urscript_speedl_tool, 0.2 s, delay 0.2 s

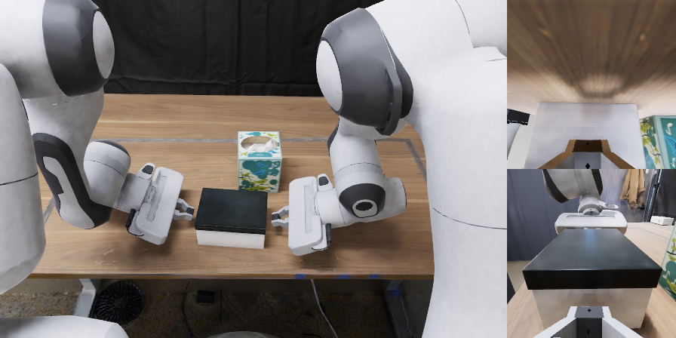R 72 663 517, -91 42 8, 9 0 100, 0. L -140 669 536, 91 41 -6, 6 2 100, 0. Camera 715, 2 69 72, 100 -3 0

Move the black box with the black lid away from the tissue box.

speedl(in_tool([0.013, -0.002, 0.021, 0.00, 0.00, 0.00]), a=5) # right
rq_move(255) # right
speedl(in_tool([-0.012, 0.000, 0.020, 0.00, 0.00, 0.00]), a=5) # left
rq_move(255) # left
